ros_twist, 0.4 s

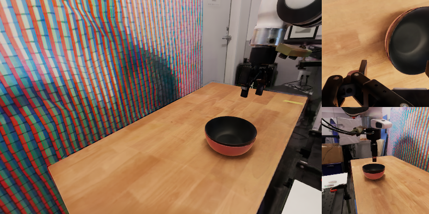R 401 98 178, 3 18 -98, 18 97 18, 83. Camera 198 678 416, 71 -56 -43, -65 -75 -8

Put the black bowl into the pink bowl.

twist: {linear: {x: 0.000, y: 0.000, z: 0.001}, angular: {x: 0.00, y: 0.00, z: 0.00}}
gripper: {position: 0.083}
